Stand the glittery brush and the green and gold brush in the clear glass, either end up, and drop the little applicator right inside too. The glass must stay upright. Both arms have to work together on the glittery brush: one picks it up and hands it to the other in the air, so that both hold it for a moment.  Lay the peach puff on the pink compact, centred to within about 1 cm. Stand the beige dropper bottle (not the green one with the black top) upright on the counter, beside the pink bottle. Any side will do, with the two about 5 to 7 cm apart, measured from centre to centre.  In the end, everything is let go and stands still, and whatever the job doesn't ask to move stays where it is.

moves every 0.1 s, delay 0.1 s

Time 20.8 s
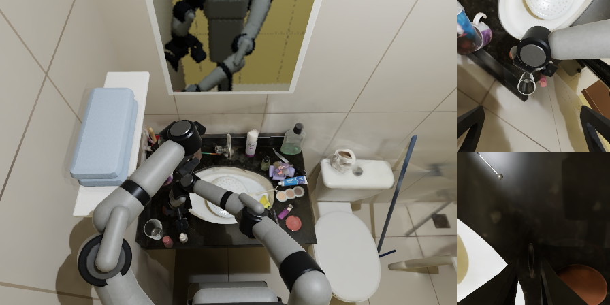C561 R458798344504600497404503471019e524712310 L467700348502600501574499433089e447642272

R500507498
R501504499e500506499
R500502498e501506500
R501502497
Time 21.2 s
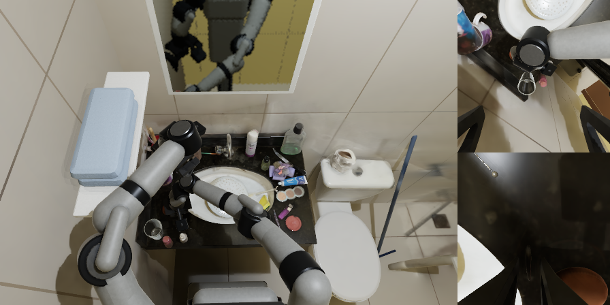C561 R457799344503600496404502471019e524713310 L467700348502600501574499433089e447642272

R503502500
R504502501
R504502500
R504502501
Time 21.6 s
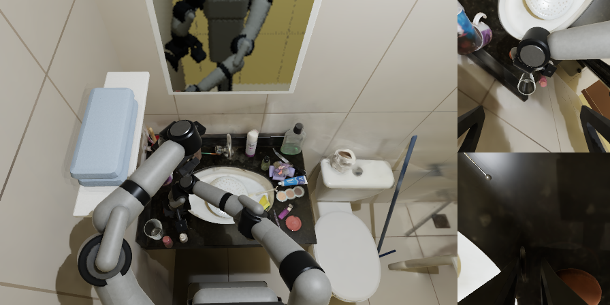C561 R456799343503600496404501471019e524714310 L467700348502600501574499433089e447642272

R502501500
R502501500
R502501500
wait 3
R501501501500500500480
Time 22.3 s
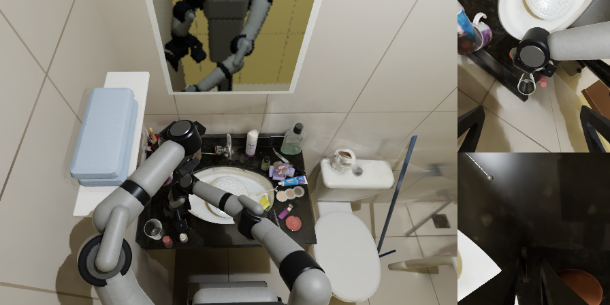C561 R456799343503600496404502470020e524714310 L467700348502600501574499433089e447642272

R501501501500500500480
R501501500500500500493
hold
hold
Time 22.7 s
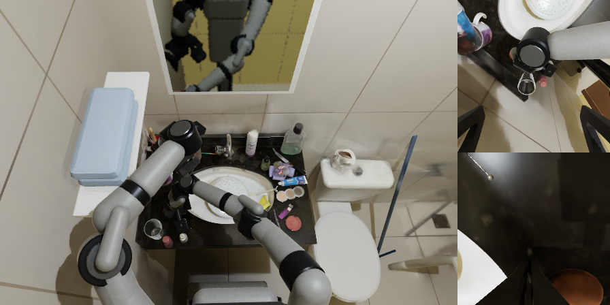C561 R456799343503600496404502471003e524714310 L467700348502600501574499433089e447642272

hold
R501497500
R501494500
R503484502
R502474503
R497465502503500501497
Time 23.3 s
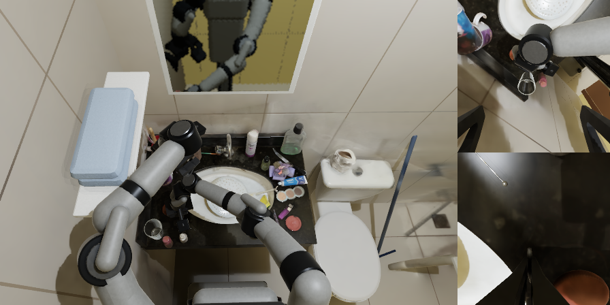C561 R459797343504600495404502471003e527713311 L467700348502600501574499433089e447642272

R495463500504500500497
R488466494508502500497
R482469490511503501497
R477470481511503503497
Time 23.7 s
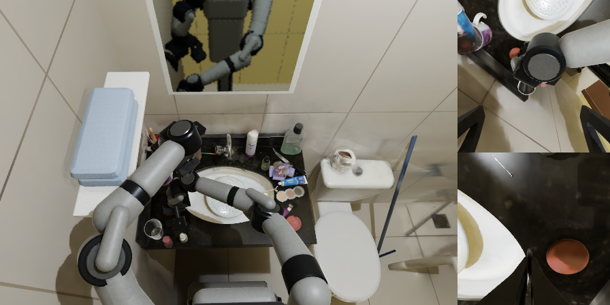C561 R457785342504600503404505474003e533708313 L467700348502600501574499433089e447642272

R476470480512504503497
R476469476508505505497
R475469473504506507497
R477480476497508506497
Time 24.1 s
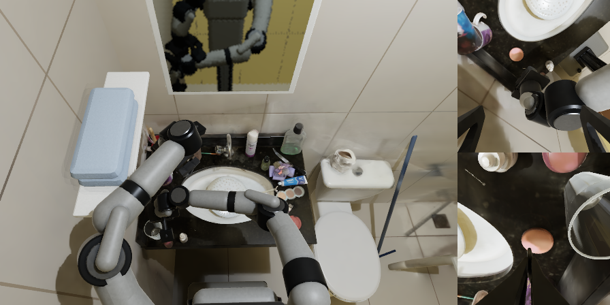C561 R449775334500599515402503479003e536705313 L467700348502600501574499433089e447642272

R480492479493507504497
R482497483493506503497e488497498
R487497489496504503497e491491499
R486496491497502503497
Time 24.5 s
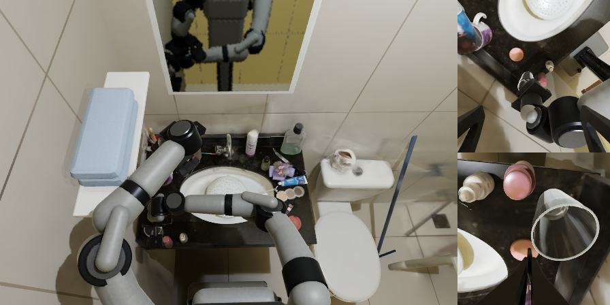C561 R443771327496600508400497491003e535705313 L467700348502600501574499433089e447642272

R485497490496502503497
R486499490496503502497
R487498490496503502497
R488498491496502502497e491495498
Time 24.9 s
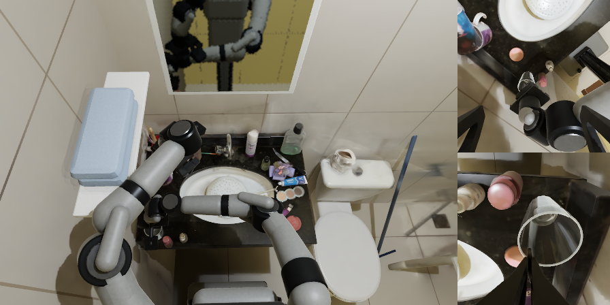C561 R440771325495600504400495494003e532704312 L467700348502600501574499433089e447642272

R488498491496502502497e491493498
R488498493498502502497
R488497493498501503497
R491497493
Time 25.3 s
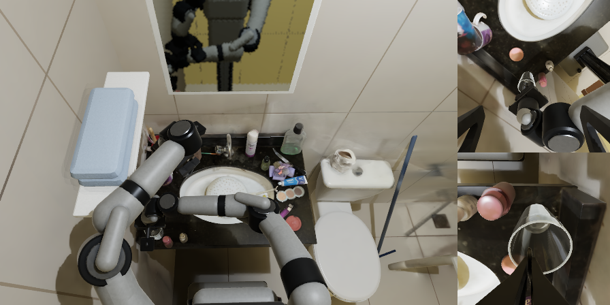C561 R437772322494600499400494498003e530704312 L467700348502600501574499433089e447642272

R494498495
R495497496
R494497496
R494497496
R494497496
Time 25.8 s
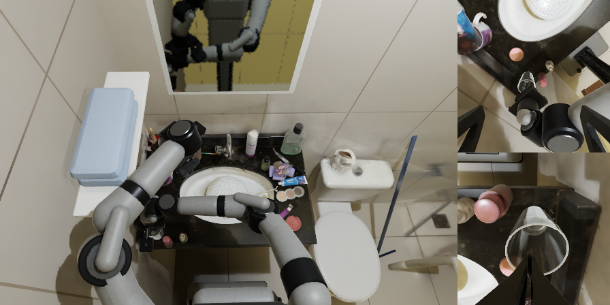C561 R437772322494600499400494499003e529704312 L467700348502600501574499433089e447642272

R496497497
R497498498
R498499499
hold
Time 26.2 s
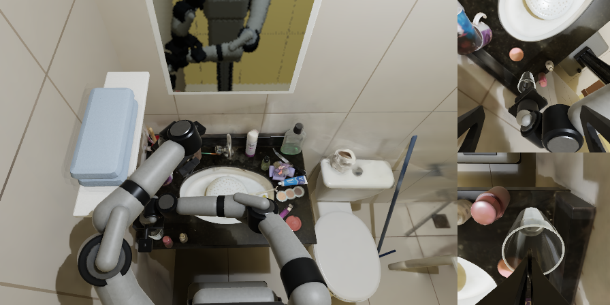C561 R436772321493600498400493499003e529704312 L467700348502600501574499433089e447642272

hold
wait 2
R499506500
R499511500
R499514499
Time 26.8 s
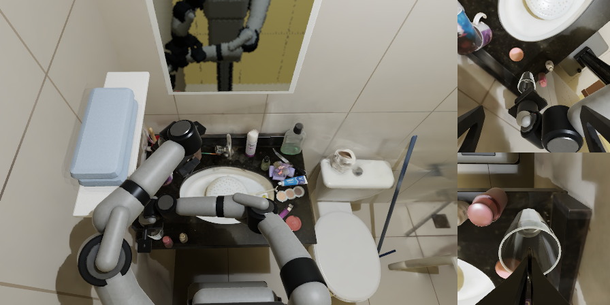C561 R435772321492600498400492499003e529704312 L467700348502600501574499433089e447642272

R500512501
R499509501
R499508500
R500509500
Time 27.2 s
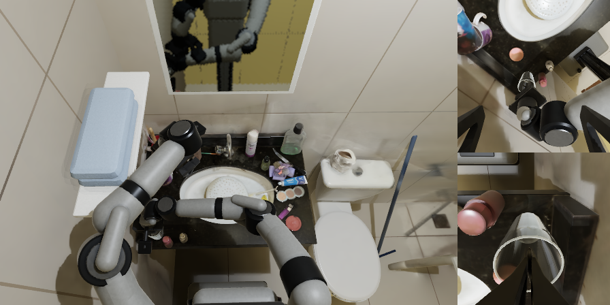C561 R435776321492600498400492500003e528706311 L467700348502600501574499433089e447642272

R501509500
R501507500
R501504500500499499514
R500502500500499499514
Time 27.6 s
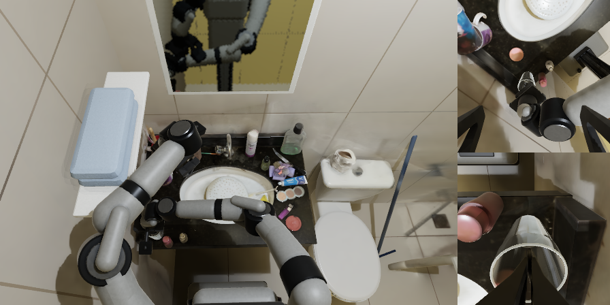C561 R435779321492600498400492500004e527707311 L467700348502600501574499433089e447642272

R501502500500499500511
R501502499
hold
hold
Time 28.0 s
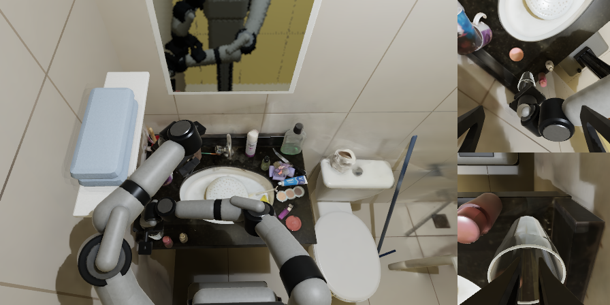C561 R434779321492600498400492499015e527707311 L467700348502600501574499433089e447642272

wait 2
R500497500
R500494501
R501485501
R501477501
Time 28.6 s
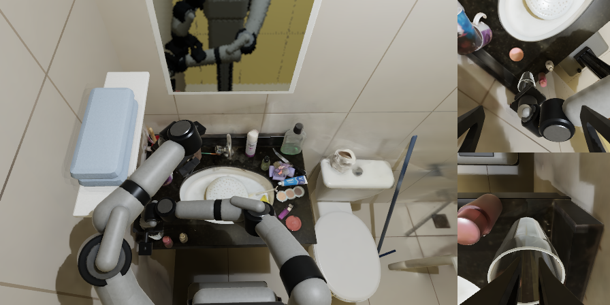C561 R434779320492600498400492498015e527707311 L467700348502600501574499433089e447642272

R504473506499505500500
R508476511497510500500
R514491517496515500500
R516502521495518500500
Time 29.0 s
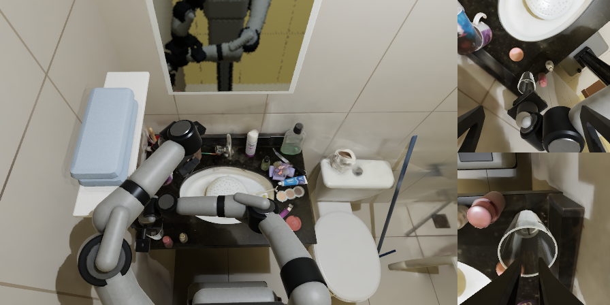C561 R435770320491599496400491502015e529704312 L467700348502600501574499433089e447642272

R515509520494519500540
R512509519493519502540
R510510518494519502540
R510511519494519502527e508505501
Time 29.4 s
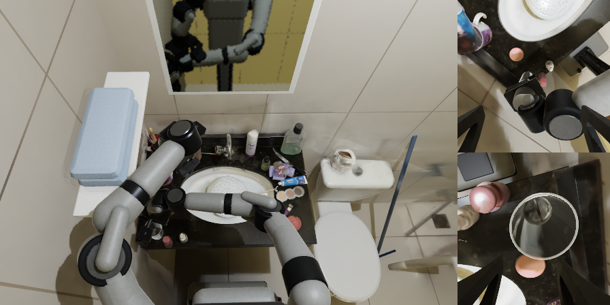C561 R440773328489599492404492526049e534706313 L467700348502600501574499433089e447642272

R508511519494519502515
R507510520495519502505
R505511519495520502500
R504512518495519502500
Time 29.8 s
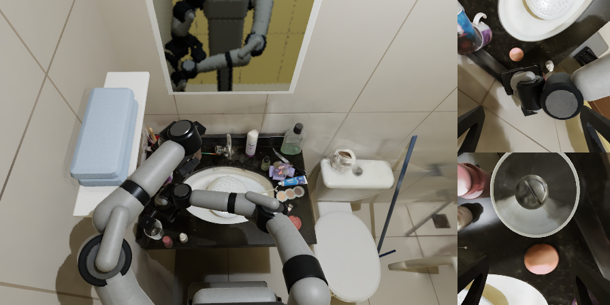C561 R443777335484598488413492549075e536709313 L467700348502600501574499433089e447642272

R503511518494518501500
R501510516494516501500
R498506512496512502500
R497505508497509502500
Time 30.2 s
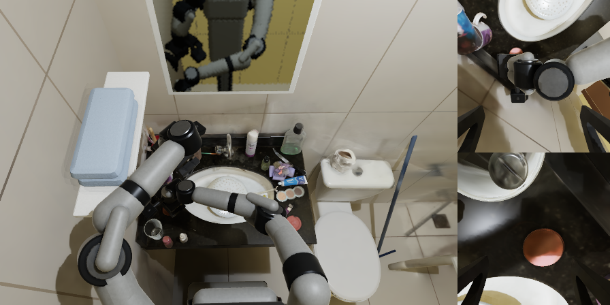C561 R445783343480597486429496570075e535713312 L467700348502600501574499433089e447642272

R498504507497508501500
R499503508497507500500
R499502507497506501500
R499502507497506501500
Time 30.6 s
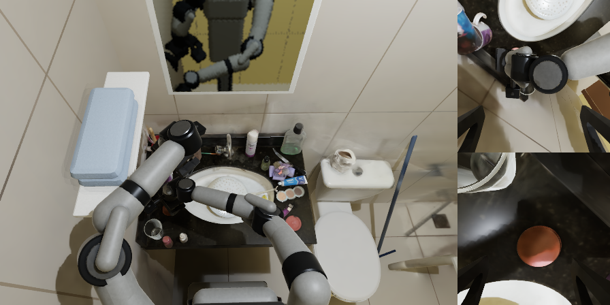C561 R445786345478596485435497576075e534714312 L467700348502600501574499433089e447642272

R499503506498506501500
R500503506498506500500
R499500504498504500500
R499498503
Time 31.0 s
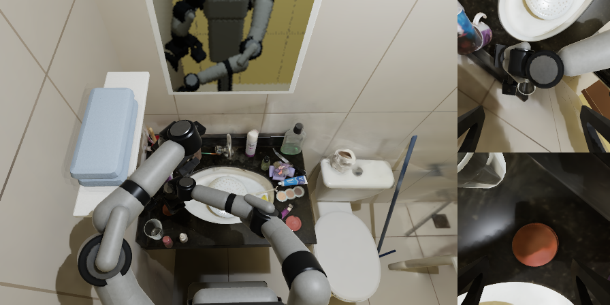C561 R445787347477596483440499580075e532715311 L467700348502600501574499433089e447642272

R499498501
hold
hold
hold
hold
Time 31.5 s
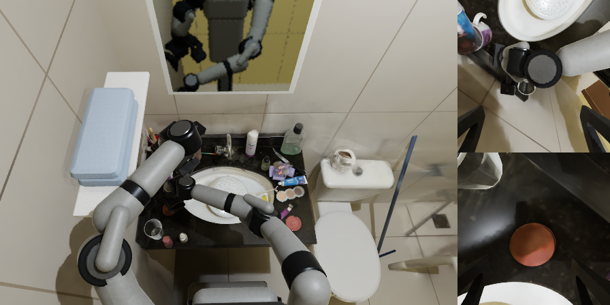C561 R445787348476596483440499580075e532715311 L467700348502600501574499433089e447642272

hold
hold
hold
R500505500
R499511499
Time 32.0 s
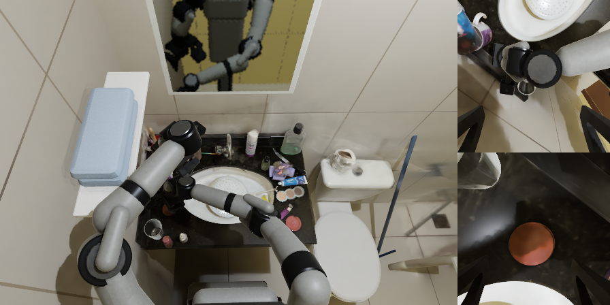C561 R445787348476596483441500581075e532716311 L467700348502600501574499433089e447642272

R499517498
R498518498
R497516498
R496512498
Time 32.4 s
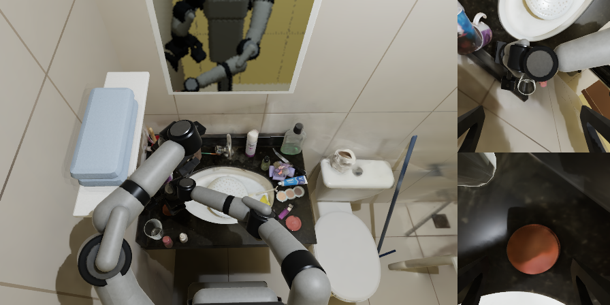C561 R445792348477596482443501582075e530717310 L467700348502600501574499433089e447642272

R496508498
R497506499
R497507499
R497508499
